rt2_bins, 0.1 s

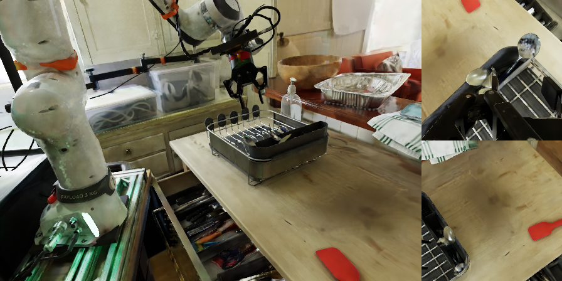R 463 154 265, 8 -56 -83, -90 32 -30, 50. Camera 280 -544 499, 6 90 -44, 99 -11 -9

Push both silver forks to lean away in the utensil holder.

0 129 130 128 126 129 131 127
